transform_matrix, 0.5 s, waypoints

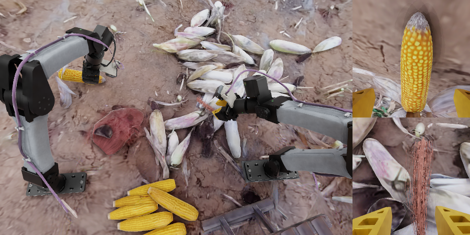R 248 -214 333, 33 64 -70, 88 -47 -2, 39. L 451 309 337, 25 43 -87, -97 6 -25, 73. Camera -81 -1 991, 41 -6 -91, -7 -100 4
right matrix: 0.341 0.881 0.328 0.248 0.606 -0.473 0.640 -0.214 0.719 -0.019 -0.695 0.333; gripper: 0.039
left matrix: 0.056 -0.965 0.254 0.451 -0.900 0.061 0.431 0.309 -0.432 -0.253 -0.866 0.337; gripper: 0.073

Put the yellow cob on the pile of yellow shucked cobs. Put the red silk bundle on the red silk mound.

right matrix: 0.331 0.876 0.351 0.254 0.587 -0.482 0.650 -0.213 0.738 -0.009 -0.674 0.338; gripper: 0.040
left matrix: 0.037 -0.965 0.259 0.459 -0.908 0.076 0.412 0.321 -0.418 -0.251 -0.873 0.303; gripper: 0.074
